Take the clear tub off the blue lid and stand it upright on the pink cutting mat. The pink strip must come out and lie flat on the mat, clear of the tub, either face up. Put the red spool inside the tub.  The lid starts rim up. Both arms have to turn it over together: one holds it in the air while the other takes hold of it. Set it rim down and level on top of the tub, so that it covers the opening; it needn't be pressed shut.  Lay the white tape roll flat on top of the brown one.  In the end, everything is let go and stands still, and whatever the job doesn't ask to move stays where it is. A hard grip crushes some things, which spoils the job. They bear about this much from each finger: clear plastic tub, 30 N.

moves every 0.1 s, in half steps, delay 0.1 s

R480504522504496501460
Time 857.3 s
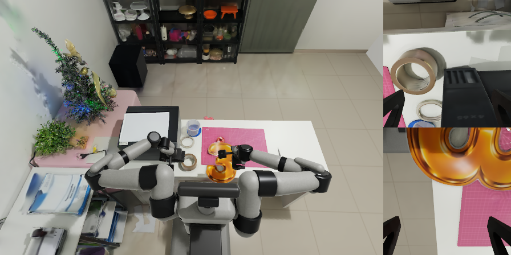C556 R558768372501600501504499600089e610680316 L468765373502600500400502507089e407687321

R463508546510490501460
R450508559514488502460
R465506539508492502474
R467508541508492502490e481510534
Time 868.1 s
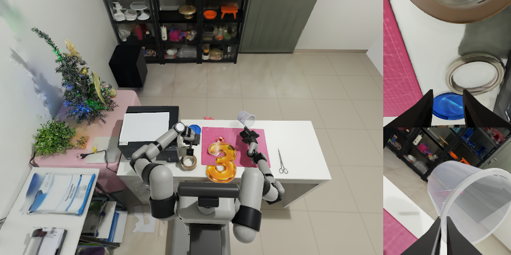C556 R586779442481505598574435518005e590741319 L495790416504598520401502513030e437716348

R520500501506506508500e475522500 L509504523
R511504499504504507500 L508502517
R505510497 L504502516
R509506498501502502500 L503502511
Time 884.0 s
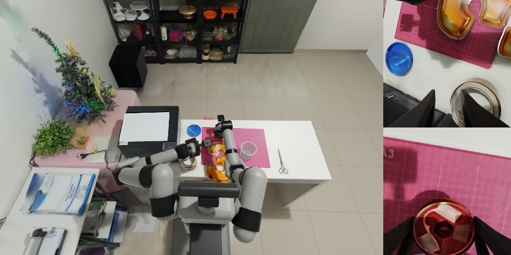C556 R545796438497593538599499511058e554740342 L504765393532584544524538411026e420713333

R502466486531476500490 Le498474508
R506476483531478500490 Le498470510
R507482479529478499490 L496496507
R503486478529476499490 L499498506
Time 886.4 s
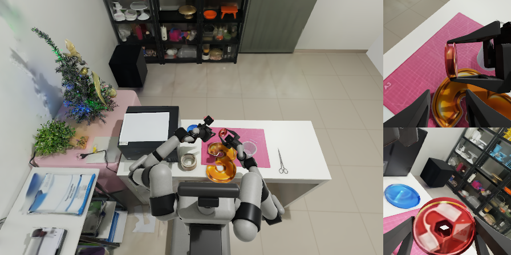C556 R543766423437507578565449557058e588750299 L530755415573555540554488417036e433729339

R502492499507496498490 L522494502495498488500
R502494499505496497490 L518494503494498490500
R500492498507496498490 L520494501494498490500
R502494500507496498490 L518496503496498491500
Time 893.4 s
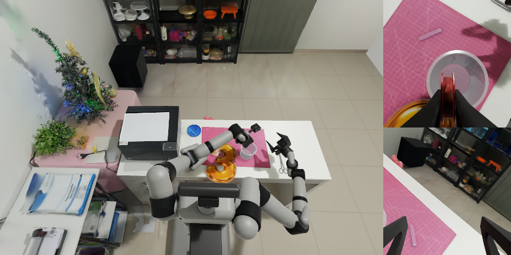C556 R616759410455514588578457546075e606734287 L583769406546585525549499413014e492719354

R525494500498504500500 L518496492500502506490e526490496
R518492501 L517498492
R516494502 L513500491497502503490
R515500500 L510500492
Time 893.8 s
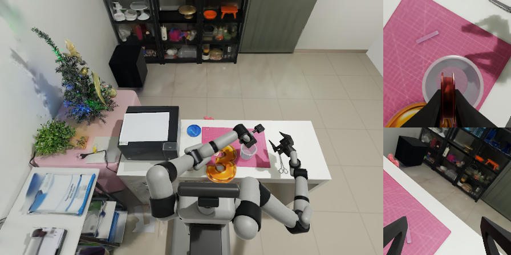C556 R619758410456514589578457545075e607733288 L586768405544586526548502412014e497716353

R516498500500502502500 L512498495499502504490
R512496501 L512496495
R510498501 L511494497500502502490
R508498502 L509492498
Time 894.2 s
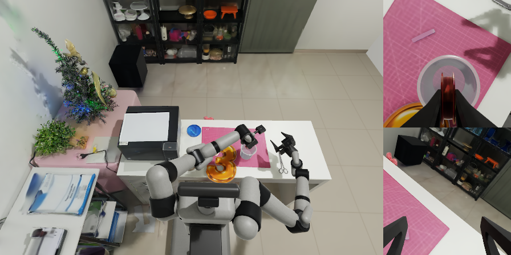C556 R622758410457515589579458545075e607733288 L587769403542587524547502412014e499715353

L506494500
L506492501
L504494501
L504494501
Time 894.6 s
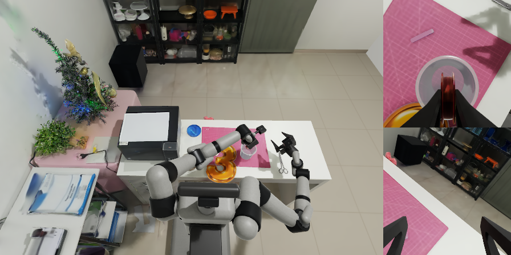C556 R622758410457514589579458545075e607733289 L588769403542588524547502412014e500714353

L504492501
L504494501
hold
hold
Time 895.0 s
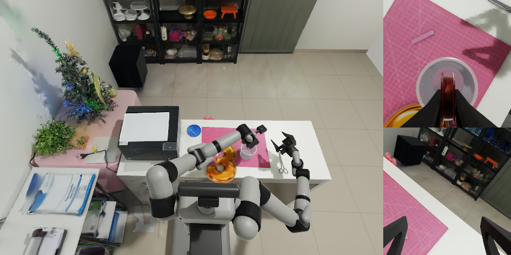C556 R623758410457514589579458545075e607733289 L588768403542588524547502412014e500714353

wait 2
L498530500
L498560501
L496572499
L498574493
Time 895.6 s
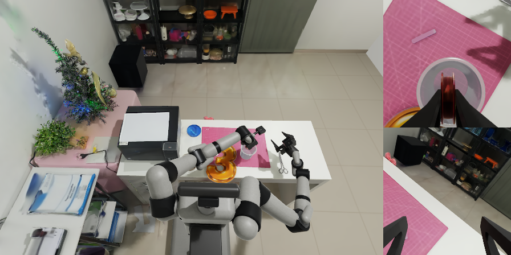C556 R623758410457514589579458545075e607733289 L587775405541588525547503412014e501714352

L505568495
L506560493
L506550491
L508530492
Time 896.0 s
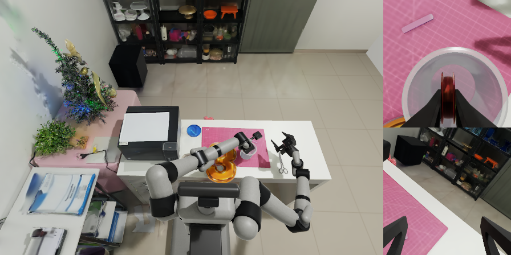C556 R623758410457514589579458545075e607733289 L586790405541588525547503412014e504714351

L508516492
L507506496
L505504497
L505504497498500500514
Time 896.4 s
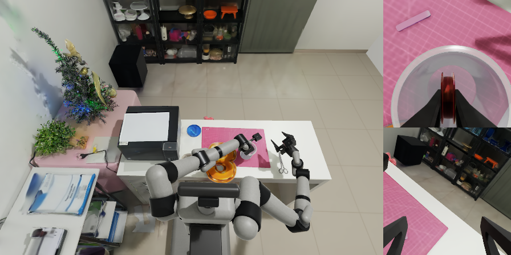C556 R623758410457514589579458545075e607733289 L587791404541588525547503412014e505714350

L505504497498500500512
L505500495500502498510e497510497
L505498497e494514499
L497506497
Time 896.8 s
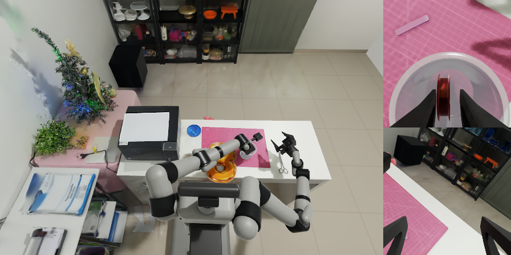C556 R623758410457514589579458545075e607733289 L589790404543587525546502411024e506714350

L488514497
L489462495
L489414495
L476402513506496500500
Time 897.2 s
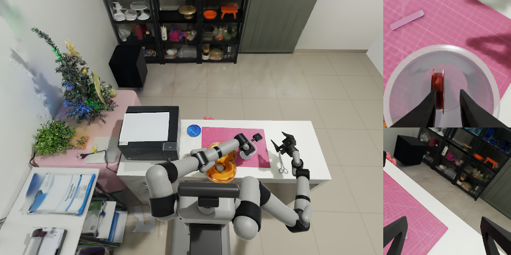C556 R623758410457514589579458545075e607733289 L587787402542588522547500411024e502716350

L459420523507492498500
L433472528504488499500
L419508533504486499500
L422520530504484499500
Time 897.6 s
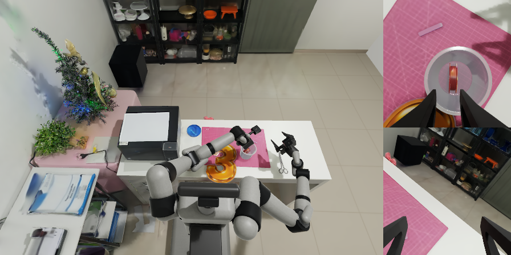C556 R623758410457514589579458545075e607733289 L578774407543586529552502415024e491722352

L425516526502484499500e451556483
L430510525503486497500e454552478
L432512524503486495500
L430516523503486497500
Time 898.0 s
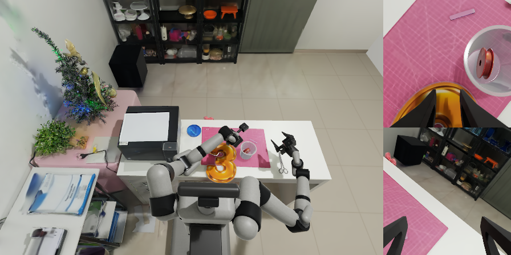C556 R623758410457514589579458545075e607733289 L566775412542584535560503420024e482730350

L427512529505486497500
L429508527505486495500
L431508528505484495500e466538473
L431510528505484495500e471538470
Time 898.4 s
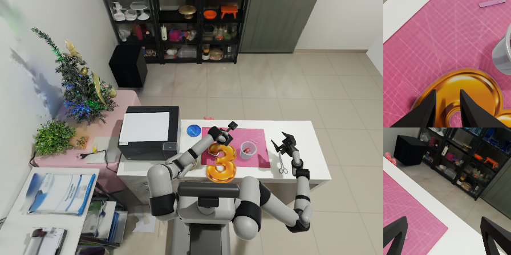C556 R623758410457514589579458545075e607733289 L551778418540582541568503427024e473736347

L435512521503486495500
L432512522503488495500
L429508527505486495500
L433504528505486495500
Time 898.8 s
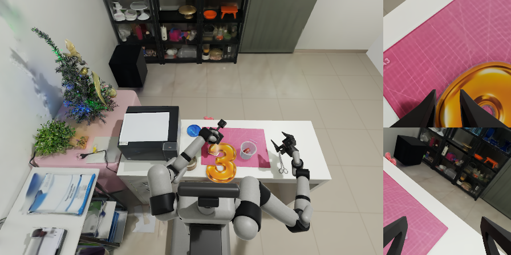C556 R623758410457514589579458545075e607733289 L537780424537580547576503435024e467741343

L438508525505486495500e479522476
L437510527506488493500e482522475
L440512524505488495500
L440522524503490497500
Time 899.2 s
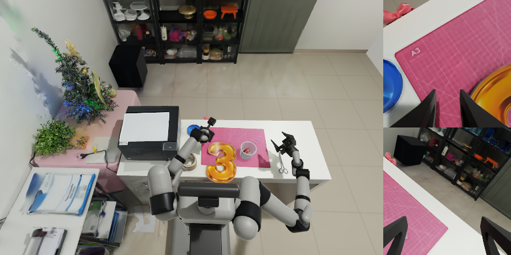C556 R623758410457514589579458545075e607733289 L524782430535578553582502443024e462744339

L446526527505494497500
L448530526505496497500
L467520514
L478516513
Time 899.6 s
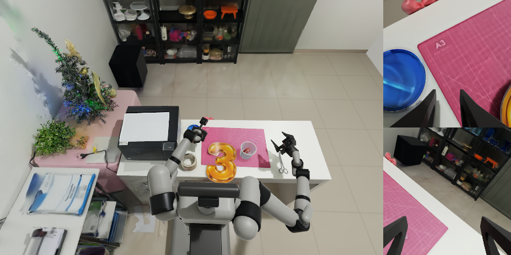C556 R623758410457514589579458545075e607733289 L514788434533576556585502447024e458745337

L484518514
L478520513
L480510515
L488502515
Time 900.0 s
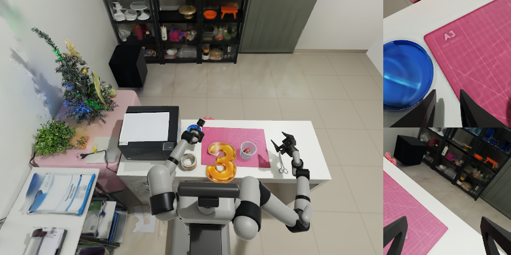C556 R623758410457514589579458545075e607733289 L510794436534576555585501447024e456745337

L490500514
L491500512
L491498512
L493496513
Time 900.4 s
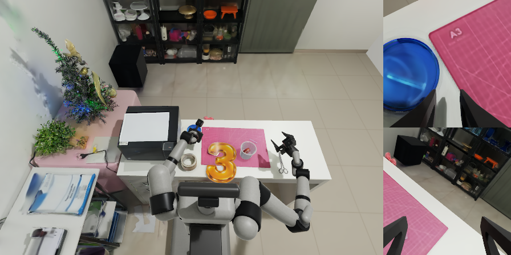C556 R623758410457514589579458545075e607733289 L508796437534576555585501447024e456744338

L491496512
L491496512
L493496511
L496492509
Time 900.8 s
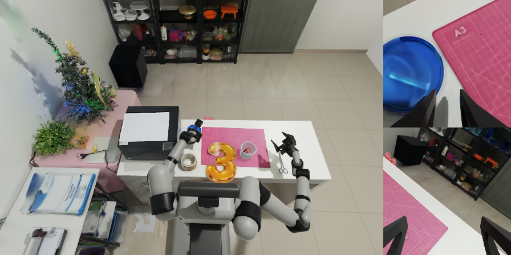C556 R623758410457514589579458545075e607733289 L507797438534576555585501447024e456744338

L498490508
L500488508
L500490506
L500488508
L499492506
L499494504
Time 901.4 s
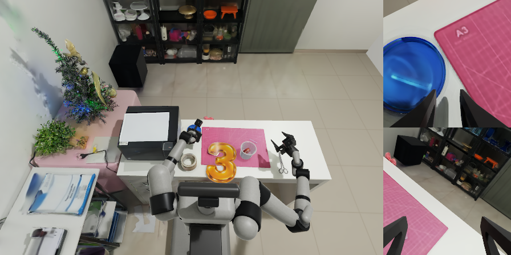C556 R623758410457514589579458545075e607733289 L507797438534576555585501447024e456744338

L501496502
L502496500
hold
hold
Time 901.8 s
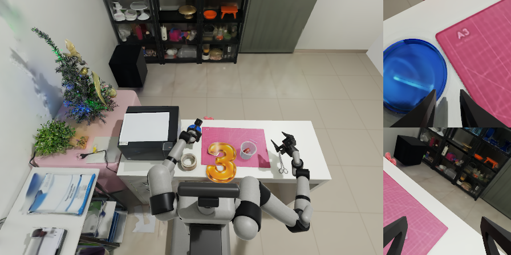C556 R623758410457514589579458545075e607733289 L507796439534576556585502447024e456744338

hold
hold
L507524514
L513548530
L520550528
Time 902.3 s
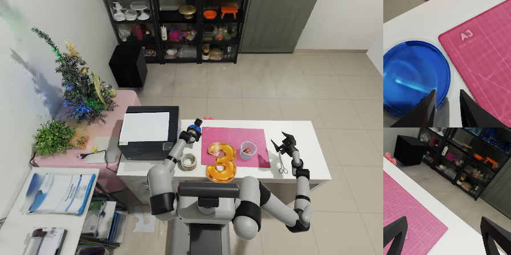C556 R623758410457514589579458545075e607733289 L506800441533576556585503447024e457743340

L529528526
L525510523
L519504515
L511504505
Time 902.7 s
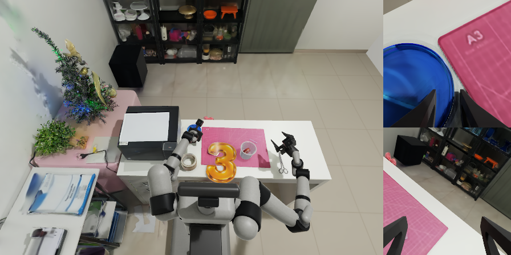C556 R623758410457514589579458545075e607733289 L509806445533576556585503447024e463740344

L508502500
L507502498
L505502497
L505502497498500500477
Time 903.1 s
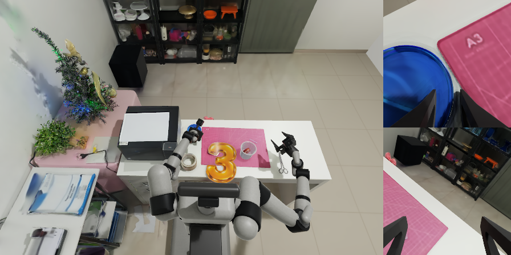C556 R623758410457514589579458545075e607733289 L509806446533575557585502447024e464739345

L507502498498500500477
L505502497498500500490
hold
hold
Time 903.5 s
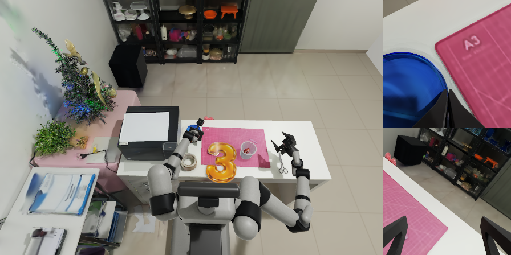C556 R623758410457514589579458545075e607733289 L510806446534575556585502447001e464739345

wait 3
L503472495
L508444492
L509438498502502500500
R473498499507492487460 L512450486502514499500
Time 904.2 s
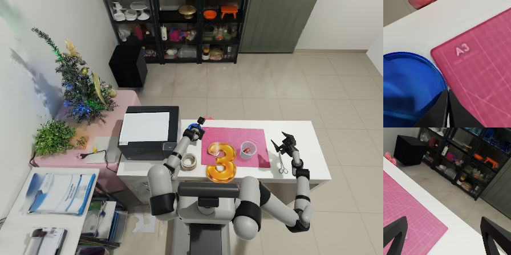C556 R623758410457514589579458545075e607733289 L512799445535576555584500446001e462740344

R446498501515484475460 L519454474501524496500
R434498502518480471473 L526452470500534492500
R433492504520480472494 L530452472502538490500
R434490506520480470500 L528454472502538490500
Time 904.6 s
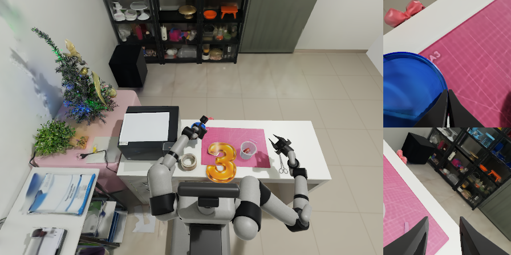C556 R611758410448515584563439549033e607733290 L518789438550574545570495429001e455737344

R433490506520478472500 L530454471504540491500
R434490506521478472500 L535452470504540491500
R436490507521480472500 L534450472504540491500
R435490504520480472500 L537452470503540488500
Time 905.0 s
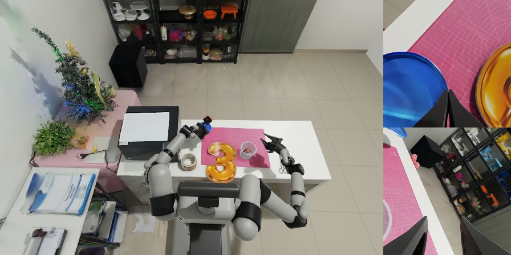C556 R598757411439516577540422548033e606734294 L526781430566570528547491412001e448732345

R433490504520480472500 L535452470503538488500
R431488505521480472500 L535454468503538488500
R433490504521480472500 L538454466503540488500
R433490504521478472500 L537454468502542490500
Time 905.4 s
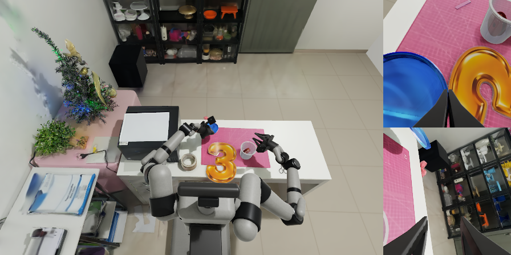C556 R587757411433520571518411542033e604736296 L532774424576564511523489403001e446728347

R433490504520478472500 L533456469502540490500
R458490504512488485500 L519472484503522495500
R462490503512488486500 L525472484503520495500
R460496502513486483500 L528474478504526493500
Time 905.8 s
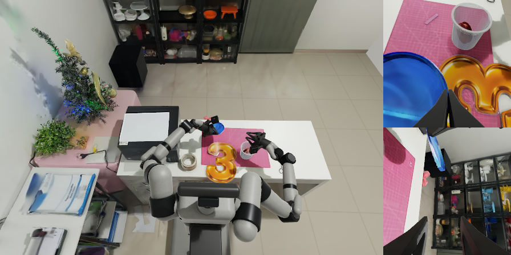C556 R576757411428526565496406533033e602738299 L537767418580560492500487401001e447724350

R454490503514486485500 L530468479504526493500
R472488503510492492500 L519478488503516495500
R477494500508494494500 L515484489503512497500
R477496500506494491500 L513486489503514497500
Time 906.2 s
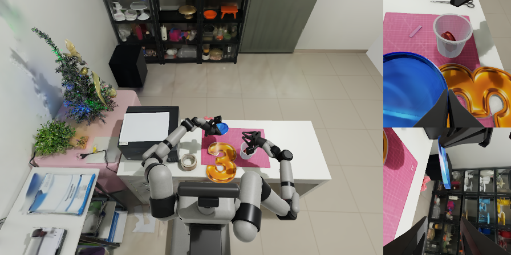C556 R570756411426528562486405527033e601739301 L540763415580557483487488401001e449722352

R473492501508492492500 L515484489503514497500
R479492501508494494500 L517484492503512497500
R483494502505494495500 L514486493503510497500
R484496500505494497500 L510488492503508497500
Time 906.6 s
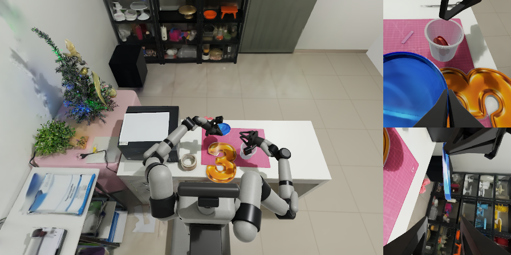C556 R566756411426530560480405523033e600739302 L542761413580556477480489403001e450721353

R485496500505496497500 L510490494503508497500
R485496500505496497500 L510488492503508497500
R485496500503496495500 L512488495502508499500
R487496501 L509488496502506499500
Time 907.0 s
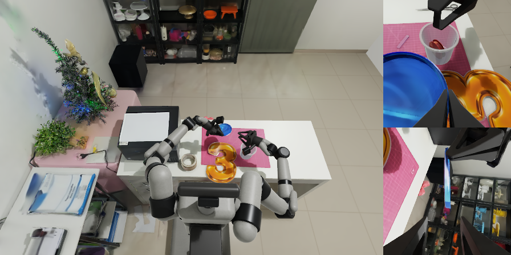C556 R564756411425531558476405521033e600739303 L543760412580554473476489404001e451721353

R494496500 L509492498
R496498499 L504496499
R496498499 L504496499
R496498499 L504496499
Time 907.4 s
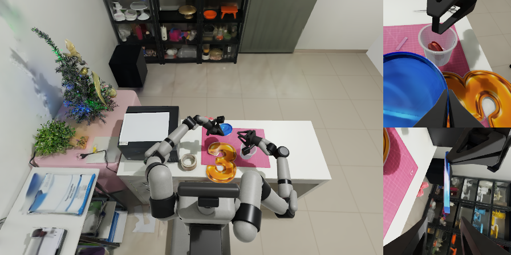C556 R563755411425531558476405520033e600739303 L544760411579554472474489404001e451721353

L504496499
L502498499
hold
hold
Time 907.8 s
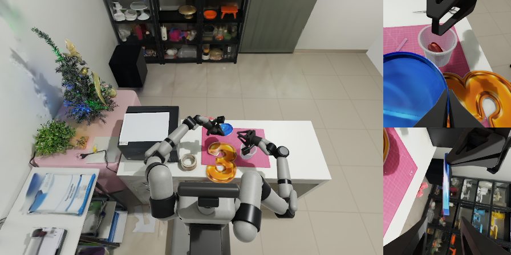C556 R563755411425531558475405519033e599740304 L544759411579554472473490404001e451721353

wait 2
R480508515
R459514531
R454512534
R472506530
R482504520
